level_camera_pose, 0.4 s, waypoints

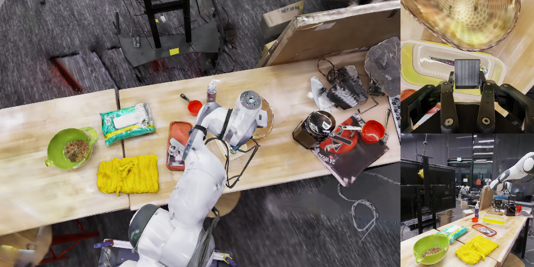R 153 1087 338, -1 100 -1, 61 0 -79, 40. Camera 1216, 0 96 29, 100 0 0
R538772334499600499561500421040

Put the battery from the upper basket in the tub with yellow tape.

R533786331500600500544500410000
